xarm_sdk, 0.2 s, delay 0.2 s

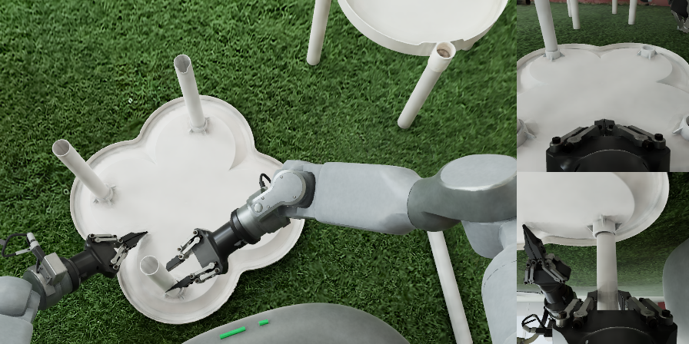R 317 124 123, -24 88 -41, -96 -27 0, 28. L 441 158 22, 34 -78 -53, -92 -40 -1, 0. Camera 119 8 1248, 30 -8 -95, -26 -96 0
right.set_servo_cartesian([317.0, 124.3, 123.0, -179.8, 65.9, -74.4])
right.set_gripper_position(244)
left.set_servo_cartesian([440.7, 158.0, 22.3, -179.4, -58.1, -66.8])
left.set_gripper_position(0)

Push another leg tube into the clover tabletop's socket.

right.set_servo_cartesian([319.6, 123.1, 116.0, -179.9, 65.8, -74.7])
right.set_gripper_position(0)
left.set_servo_cartesian([440.8, 157.9, 22.3, -179.3, -58.1, -66.9])
